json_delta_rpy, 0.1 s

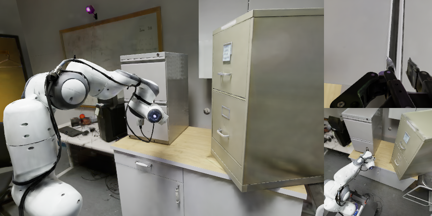R 707 109 332, 78 62 -12, 9 8 99, 27. Camera -169 -558 590, 81 54 -23, 55 -83 -5

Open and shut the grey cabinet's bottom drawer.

{"arm": {"position": {"x": 11.9, "y": 7.0, "z": 0.6}, "rotation": {"roll": 0.3, "pitch": -0.2, "yaw": -0.1}}}
